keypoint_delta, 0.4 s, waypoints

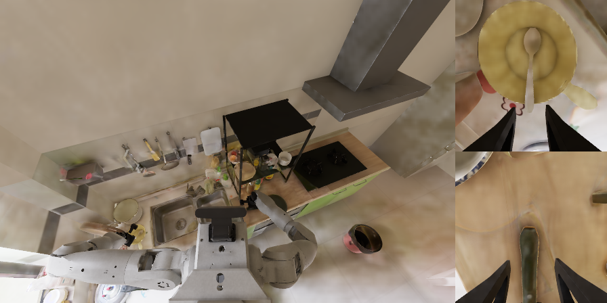R 148 1462 544, -17 99 -1, -13 -2 99, 47. L -776 1411 277, -15 97 19, 90 21 -37, 31. Camera 1540, -2 79 62, 100 3 0

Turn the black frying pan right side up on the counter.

R497564496499500493498501502 L500500500504501498496499502
